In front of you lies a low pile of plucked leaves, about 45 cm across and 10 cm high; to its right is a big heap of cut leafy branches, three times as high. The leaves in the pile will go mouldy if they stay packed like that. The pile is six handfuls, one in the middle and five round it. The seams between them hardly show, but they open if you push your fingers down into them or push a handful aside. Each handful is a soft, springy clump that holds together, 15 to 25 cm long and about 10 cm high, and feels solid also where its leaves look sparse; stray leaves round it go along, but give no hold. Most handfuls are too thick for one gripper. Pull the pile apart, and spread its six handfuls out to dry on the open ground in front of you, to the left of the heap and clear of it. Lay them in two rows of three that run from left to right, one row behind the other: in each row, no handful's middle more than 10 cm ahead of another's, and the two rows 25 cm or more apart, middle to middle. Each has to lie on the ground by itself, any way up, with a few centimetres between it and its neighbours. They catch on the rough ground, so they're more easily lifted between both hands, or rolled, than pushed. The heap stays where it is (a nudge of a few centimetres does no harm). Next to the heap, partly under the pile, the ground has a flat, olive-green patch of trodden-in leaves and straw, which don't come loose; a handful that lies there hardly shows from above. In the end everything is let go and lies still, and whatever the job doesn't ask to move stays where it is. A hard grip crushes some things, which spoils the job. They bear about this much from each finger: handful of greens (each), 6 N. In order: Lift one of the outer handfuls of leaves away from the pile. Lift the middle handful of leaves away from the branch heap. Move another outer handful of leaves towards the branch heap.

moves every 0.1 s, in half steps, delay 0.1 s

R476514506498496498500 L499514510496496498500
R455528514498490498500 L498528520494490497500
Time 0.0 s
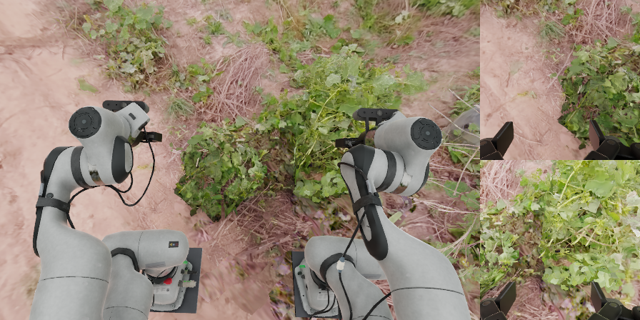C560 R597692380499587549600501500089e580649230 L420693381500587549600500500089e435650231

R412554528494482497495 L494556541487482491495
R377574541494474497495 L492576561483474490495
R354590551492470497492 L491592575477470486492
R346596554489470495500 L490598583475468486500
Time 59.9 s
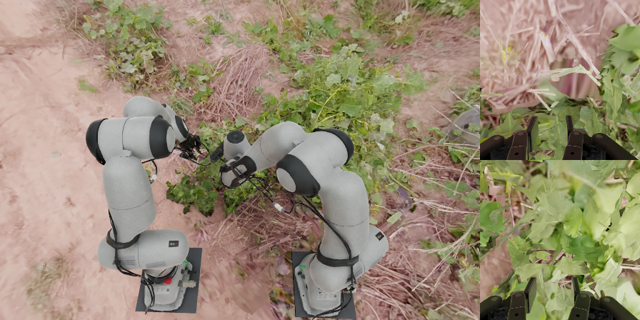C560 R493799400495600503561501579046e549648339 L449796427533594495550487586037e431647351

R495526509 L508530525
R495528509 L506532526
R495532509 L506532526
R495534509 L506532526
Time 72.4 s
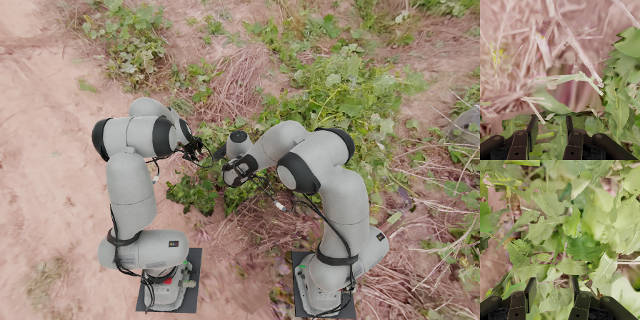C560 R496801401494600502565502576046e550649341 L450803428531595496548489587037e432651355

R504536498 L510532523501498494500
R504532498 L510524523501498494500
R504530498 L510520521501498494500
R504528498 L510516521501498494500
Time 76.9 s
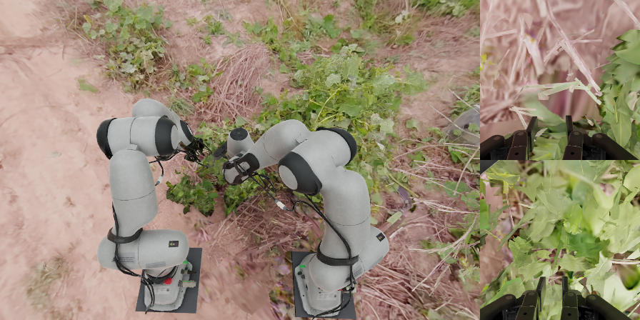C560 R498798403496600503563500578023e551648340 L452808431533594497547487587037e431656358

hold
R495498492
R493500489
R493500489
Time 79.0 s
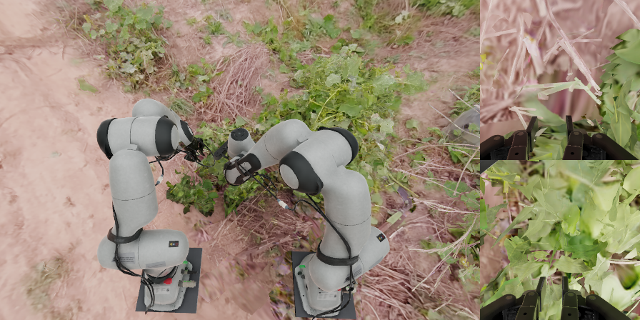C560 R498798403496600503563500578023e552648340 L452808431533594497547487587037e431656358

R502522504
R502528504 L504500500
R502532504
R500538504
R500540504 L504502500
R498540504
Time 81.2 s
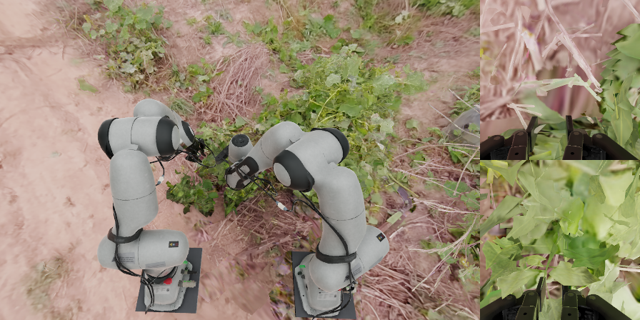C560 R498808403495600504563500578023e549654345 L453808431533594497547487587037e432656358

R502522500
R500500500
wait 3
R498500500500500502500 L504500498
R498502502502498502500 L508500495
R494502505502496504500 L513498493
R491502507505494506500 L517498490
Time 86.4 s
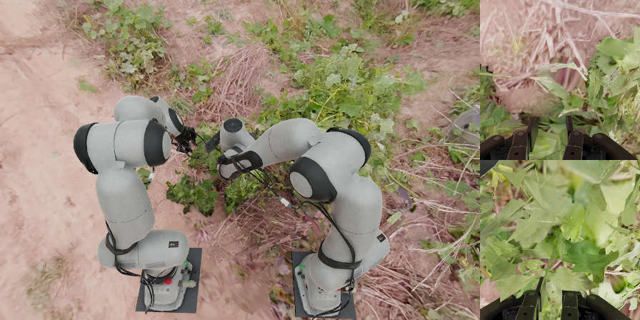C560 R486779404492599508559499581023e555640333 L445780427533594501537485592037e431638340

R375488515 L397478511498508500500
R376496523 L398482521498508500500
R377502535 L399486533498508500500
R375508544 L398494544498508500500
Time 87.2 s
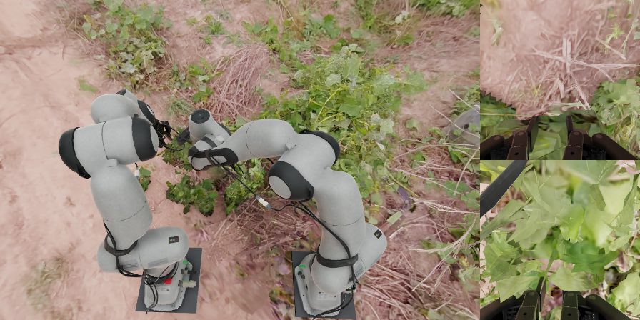C560 R456776409491599506559500581023e542653338 L415775433533594503536484592037e423640341

R378530569 L402534567494508499500
R382538573 L408542571494508499500
R392550574 L418554572494508499500
R402558575 L426564571496510500500
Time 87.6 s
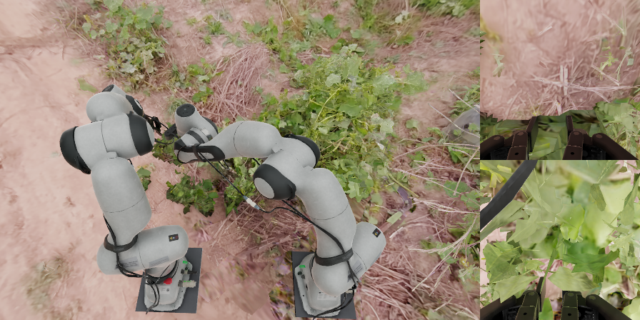C560 R443779417491599506559501580023e534667343 L401778441533594503536484592037e417647348

R411566576509500507500 L436572572494510501500
R415570578513500513500 L442578572494510499500
R419568580520500522500 L448578569494508499500
R423562579525498528500 L454578566494508499500
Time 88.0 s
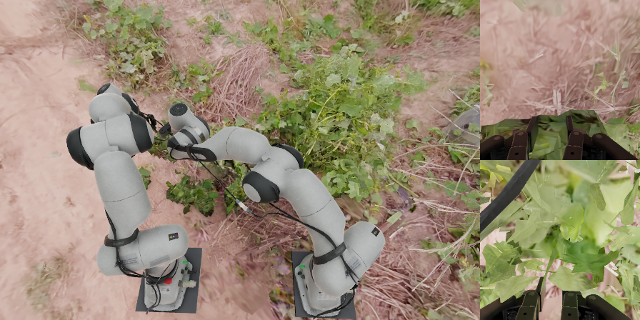C560 R434788427490599508561500580023e528685347 L393786451533594503537484592037e413658357

R429554579531498533500 L460574564494508499500
R437546576533496535500 L467572559494508499500
R446538565531496531500 L476568550492508499500
R453530555527496530500 L484566542492506499500
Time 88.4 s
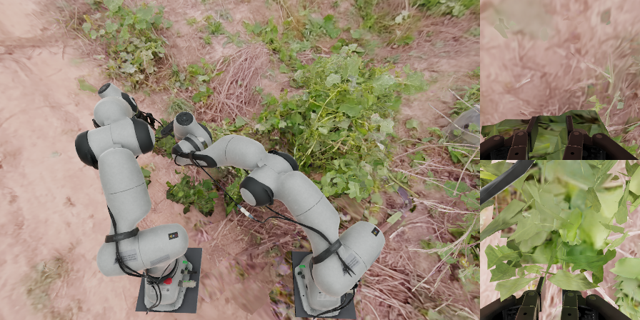C560 R428798437477595521561498579023e527697349 L387794460533594504538483591037e409671363

R459522540522496524500 L490564527492506499500
R463518530520496520500 L493562515492504499500
R466508521516494517500 L494556505492504499500
R467500515511496513500 L496548500492504499500
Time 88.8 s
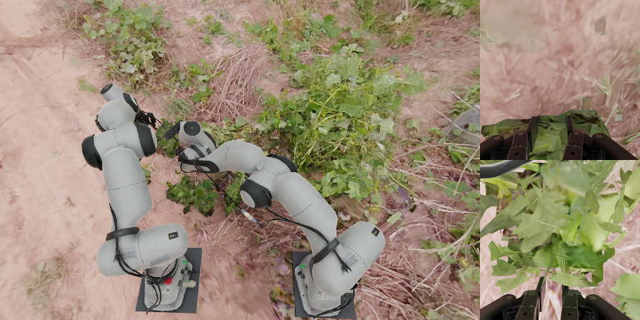C560 R426806442469591529562496578023e527704349 L386801465533594503539483591037e408681366

R473490511509496511500 L490538499492504499500
R478482506509496509500 L486532501492504499500
R486478501507496509500 L476530506492502499500
R496480496507496507500 L469530509494502499500
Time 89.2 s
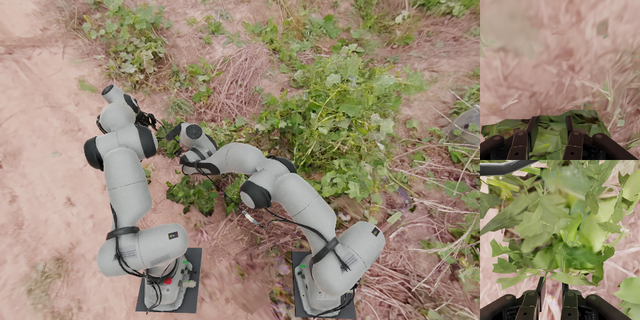C560 R425807443467589531562496578023e527706349 L385803466534594503539484591037e407685367

R507482487505496506500 L461532514494502501500
R518482482 L453532518494502503500
R530482477 L444528521498502504500
R540484474 L434526524505502508500
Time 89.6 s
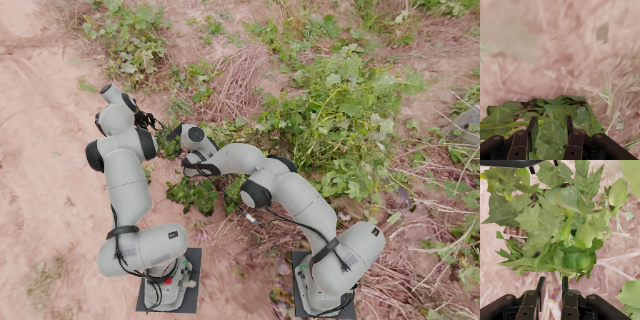C560 R424807442463587533561496579023e527704350 L384804468535594501539484591037e405690368

R538486478 L441526517505502508500
R531488483 L453524508503504506500
R523490486 L464522503501504506500
R517490490 L470522501498504504500
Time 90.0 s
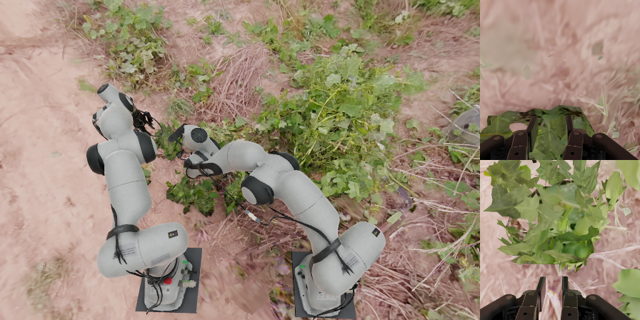C560 R427806440463587533561496579023e528699350 L380805470534594504538483591037e403695368

R515492493 L472520499498504504500
R513492493 L472520497498504504500
R514494495 L474518500
R510496495 L481506508
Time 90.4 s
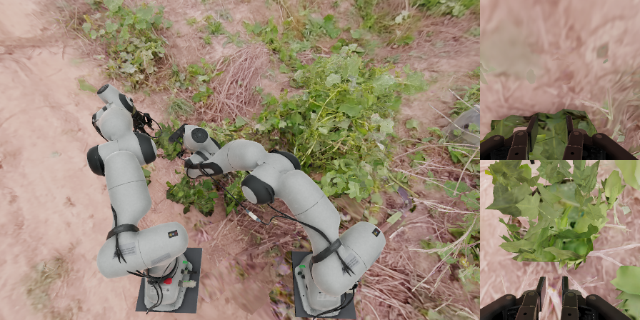C560 R428805440463587533561496579023e529697350 L378807469534594502539484591037e403697368

R506498495 L487494513
L495484514
L499484510
L503488506
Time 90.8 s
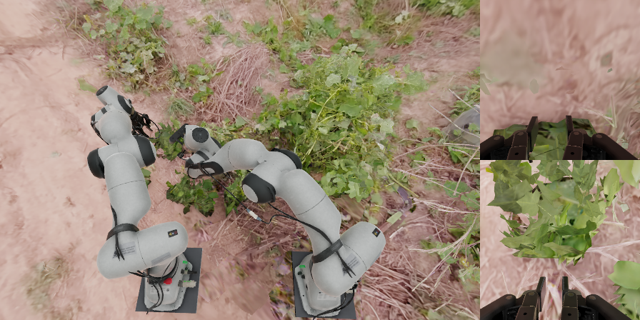C560 R429805439464588532561496579023e529694350 L376809470533594503540484590037e402701367

R498502502 L504496500
R498502504 L504500496
R498502504 L504500496
R498502502 L503500494
R496502502 L503500494
R496502502 L503500494
R496502502 L501500494
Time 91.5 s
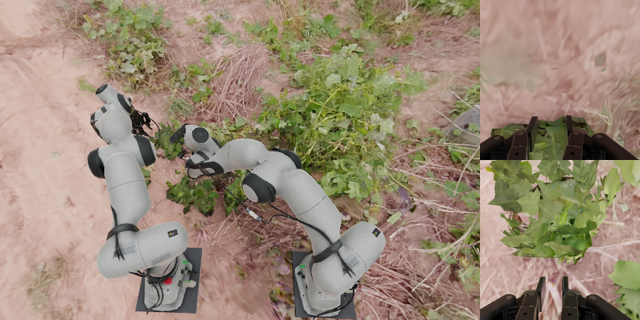C560 R429805439464588532560496580023e529694350 L376808471533594503540483590037e402701368

R496502502 L501500494
R496502502 L500498496
R496502502 L498496498
R496502502 L498496500
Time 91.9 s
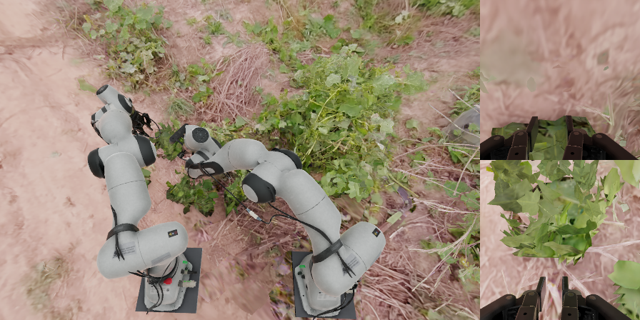C560 R429805439464588532560496580023e529694350 L376808470533594502540484590037e402701368

R496502502 L498496500
R496502502
R496502502
L498504502
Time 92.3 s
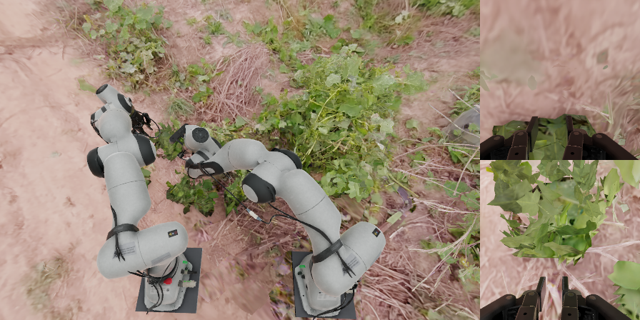C560 R429805439464588532561496579023e529694350 L376807470533594502540484590037e402699368

L498504502
L498504502
hold
hold
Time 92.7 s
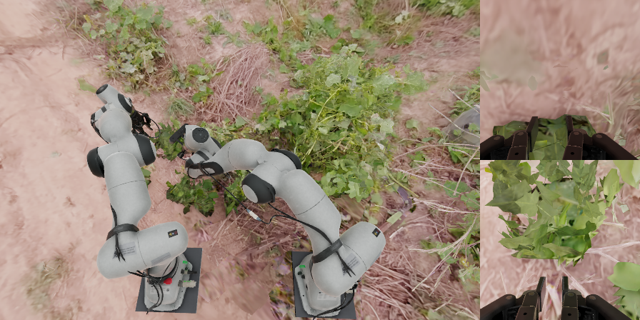C560 R429805440464587532561496579023e529695350 L376807470533594502540484590037e402699368

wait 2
R500478496 L500478502
R500456496 L500456502
R502414496 L500408502
R504376496 L502368498
R519354490 L513340487
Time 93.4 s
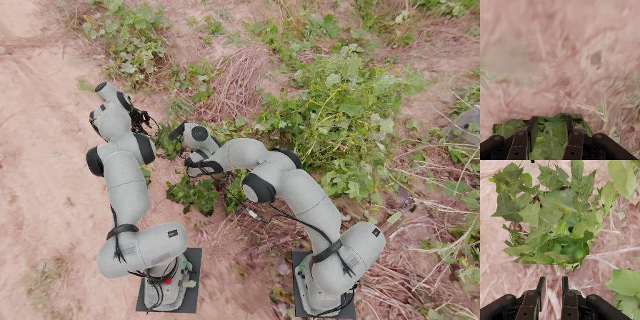C560 R427800441462586534561495579023e529692350 L375802472532595504540483590037e402696367

R539346482493500495500 L524330476
R585374480493484489500 L572360451492490499504
R625404481491466485500 L614394429490478499500
R663446483490454483507 L656442409488468499506
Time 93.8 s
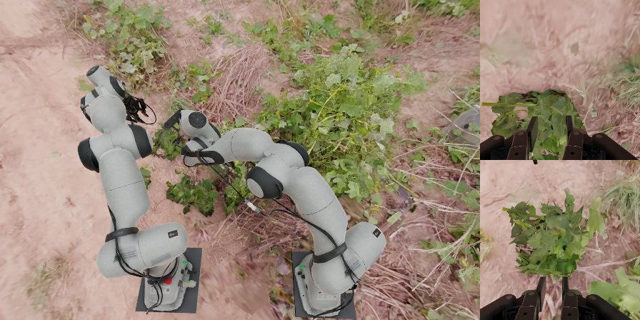C560 R429779443462586534557493582023e534679350 L378780473532595505537482591039e406680365

R683472485490448483507 L681472397488464499500
R687488483490448483511 L691486388490460497500
R683494477490446483505 L688490386491460495500
R674494474492446483507 L681488389494458497500
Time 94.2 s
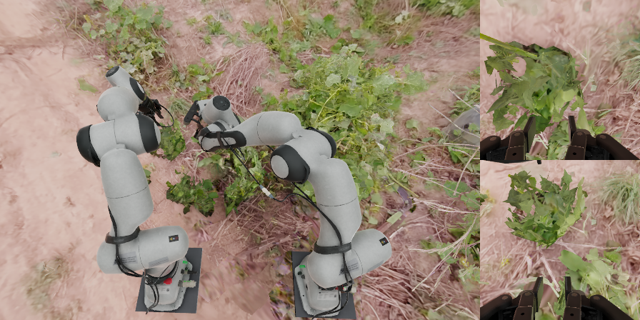C560 R453774447462590522534491594032e551668356 L404775463529595505521488597043e418658358

R668490473492446483500 L675484394494458497500
R666488473493446485507 L675482398494458497505
R666488475493446485500 L676480404494458497505
R667486477493444485508 L678480407496458496506
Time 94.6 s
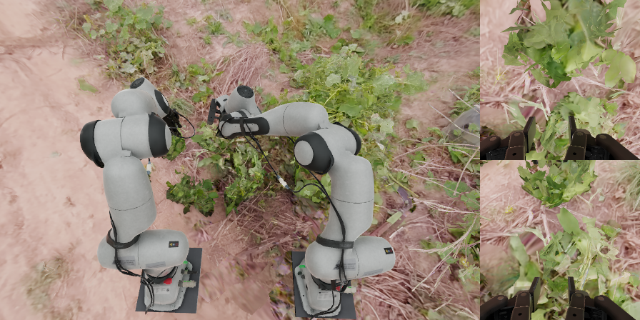C560 R477774449465593510507491599039e567663359 L430776450528596507500492600045e430645349

R665488477495444484500 L679480411496458496500
R663488479495446484507 L677480414496458496500
R663488479494446482500 L675480416496458496500
R661490479494444480507 L673482418496458496500
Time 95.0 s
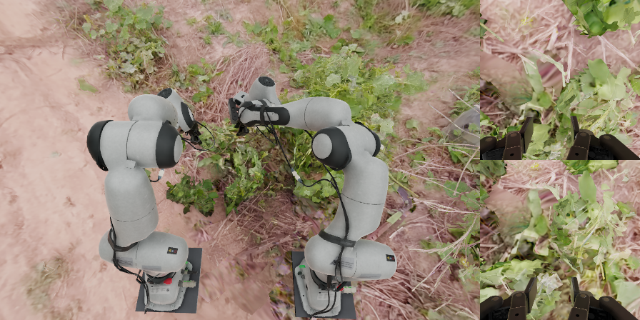C560 R502774451469595500478493597046e579661359 L456775438525596510479496598049e440638340

R657492484494442480500 L673484420494456497500
R637510487497450484506 L652506430496462496500
R618528489497460488500 L629526442496470496500
R575546487497476492500 L577542465498482496500
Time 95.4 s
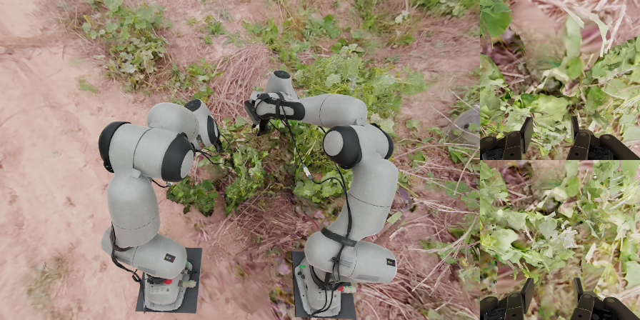C560 R525774452478597492452497588053e587660359 L482776426523597512460498592049e448635334

R541558484495486494500 L537552485500490496500
R512548483496492496500 L510542501500494496500
R501532486 L503528510
R499514492 L505512512
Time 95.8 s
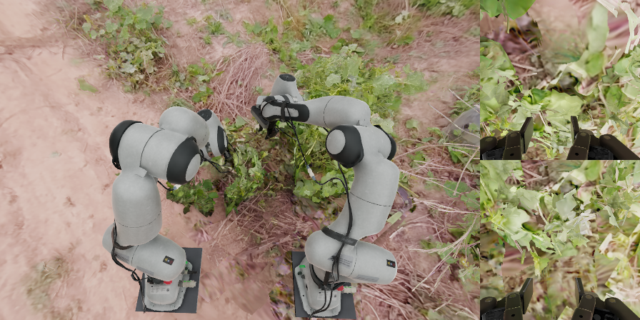C560 R532781450481598488446500584054e589662360 L488782422522597512454499589049e452637335

R500504496 L511500513
L513496513
L515496513
L513496513
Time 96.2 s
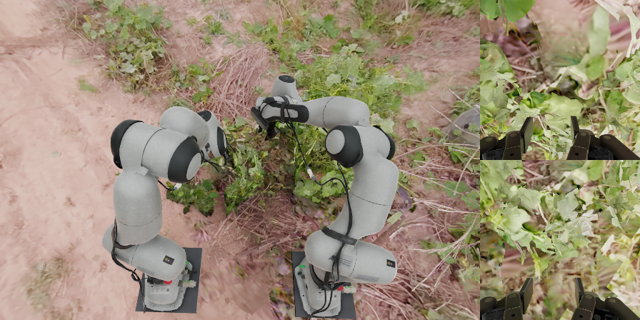C560 R532782450481598488445500584054e589663361 L487783422522597512454499589049e452637336

L509498511
R504500498 L505502508
R504500498 L502504504
R504500498 L502506500
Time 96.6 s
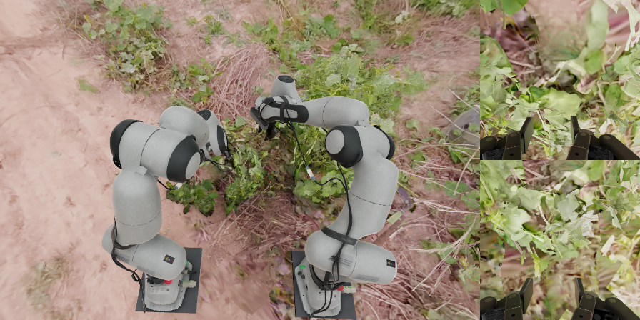C560 R532782450482598488445500583054e589663361 L489782423524596513454499589049e452638336

R504500498 L502506500
hold
hold
hold
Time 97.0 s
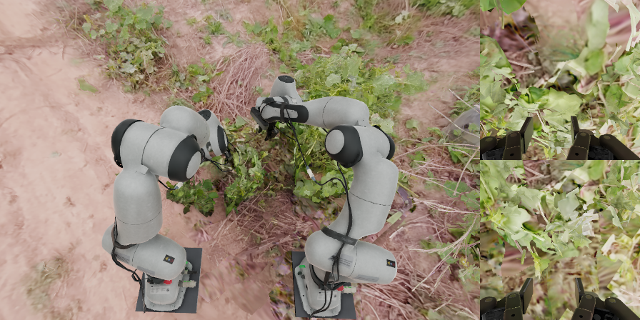C560 R532782450482598488445500583054e589663361 L489783423524596513454499589049e452638337

hold
L500496498
L500498496
L500498498
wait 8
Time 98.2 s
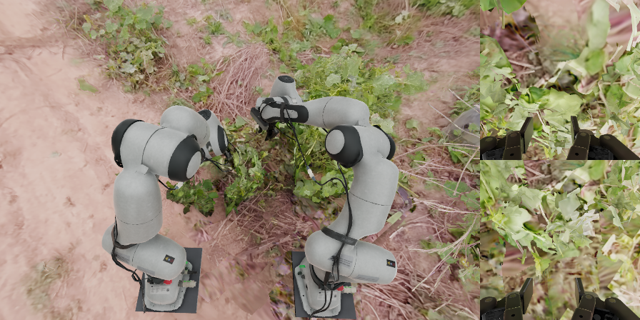C560 R532782450482598488445500583054e589662360 L489783423524596512454500589049e452638337

hold
R498520500 L498512498
R498538500 L496526496
R496572502 L493554495
R492602505498502502500 L489580493
R489622507 L488600495
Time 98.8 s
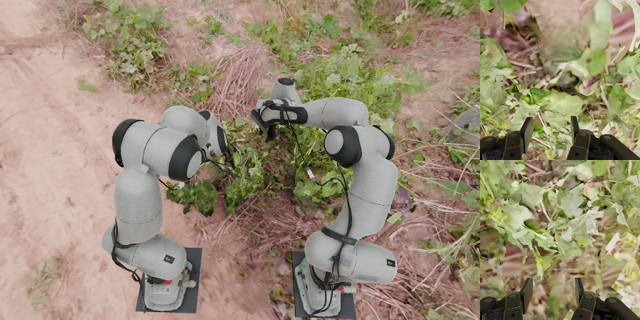C560 R533786449483598488445500583054e589664361 L489785422525596512455501589049e452639339

R485630511497500506500 L488608499
R485618515499500506500 L492604505
R486602521 L499594512500498502500
R484582520 L505580516
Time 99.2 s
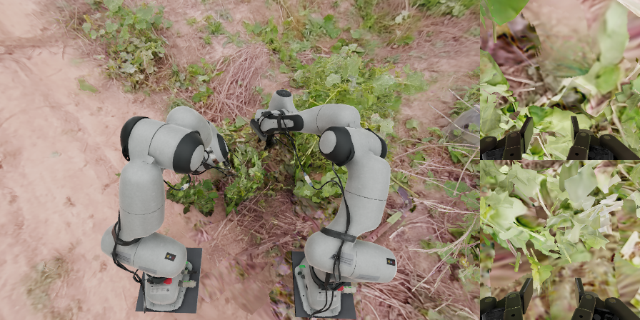C560 R533802448482598488445501584054e588671365 L487798420524596511455501589049e453645346

R481570516 L510570519
R470548507 L518550524
R462532499 L524532526
R460520498498498504500 L526518526
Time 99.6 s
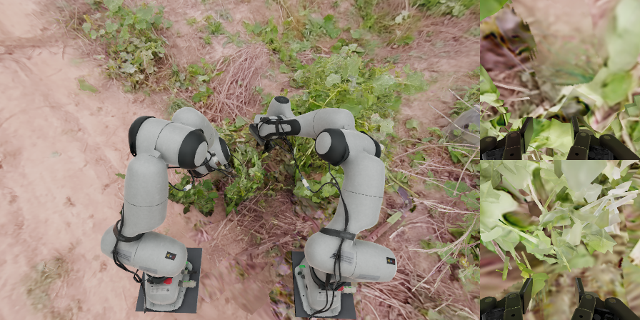C560 R531810447481597488445500584054e587677367 L488807421524597510455502589049e454652352

R464512497 L526510524
R468510497496500504500 L528508520
R469508495497502506500 L526510516502498502500
R476502496495502507500 L519506512
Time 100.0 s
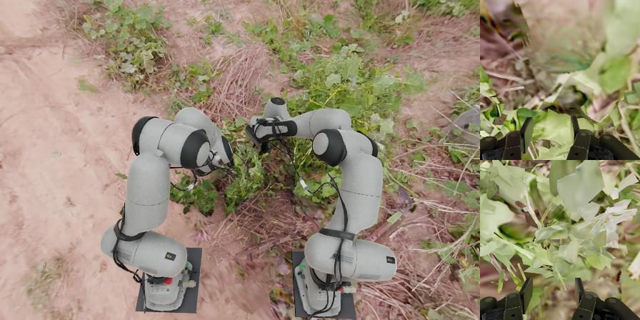C560 R527811446481597487444500583054e585678368 L491807424525596511455501590049e455653353

R478496496495502509500 L515504509
R484494495495502507500 L509502507
R488492495495502507500 L504500504
R490494497495502507500
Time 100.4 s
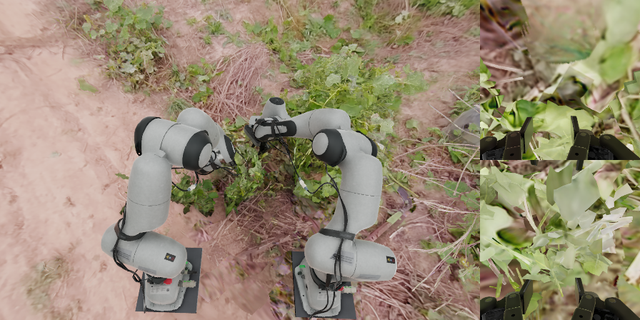C560 R525810446481597487444500583054e584678368 L494805426525596512456500590049e456654353

R492494497495502507500 L498504500
R492494497495502507500 L498504498
R492496497495502507500 L498504498
R492496497495502507500 L498504498
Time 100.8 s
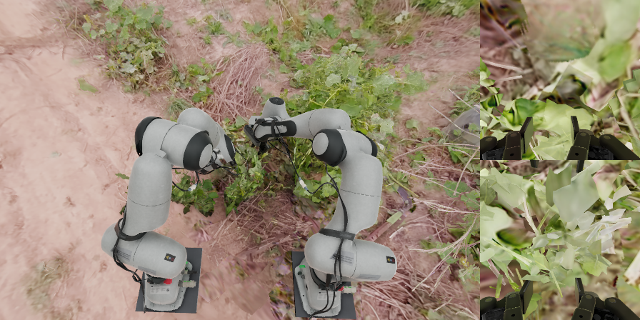C560 R525810446481597487444500583054e584677368 L495805426525596512455500590049e457654352

R493498495494502505500 L498504498
R494500497496502504500 L500504498
R496502498 L500504498
R496504500 L498504498
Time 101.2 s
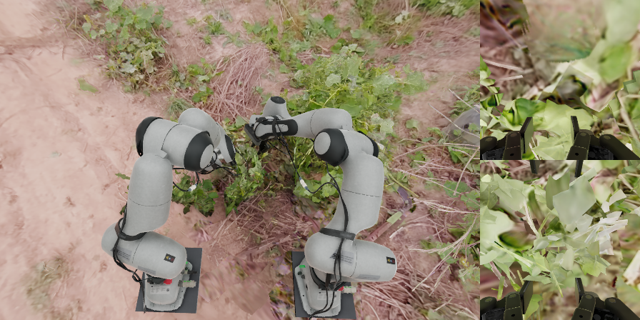C560 R525809445479597486445500584054e586677368 L495805426524596512454500589049e457654352

R496506500 L498504498
R496506500 L496504498
R498506500 L498504498
R498504502 L498504498
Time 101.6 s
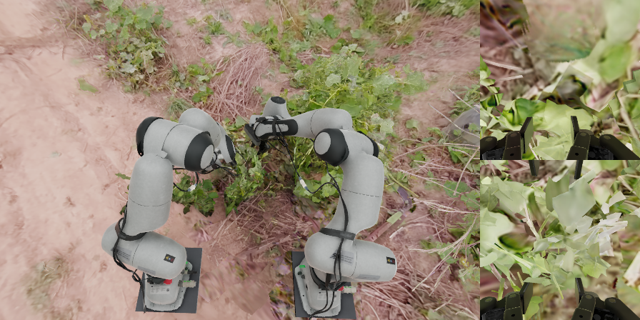C560 R524809445478597486446500584054e586678368 L495805426524596512454500589049e458654352

R498502504 L498504498
R499500506
R499500506
hold
